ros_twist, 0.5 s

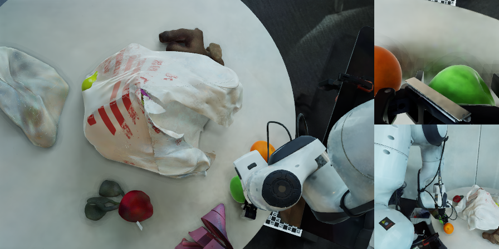R 318 287 20, 0 0 -100, -13 99 0, 88. Camera 472 361 1045, 7 -16 -98, -91 -41 0

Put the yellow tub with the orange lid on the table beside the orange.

twist: {linear: {x: -0.001, y: 0.001, z: 0.000}, angular: {x: 0.00, y: 0.00, z: 0.00}}
gripper: {position: 0.088}
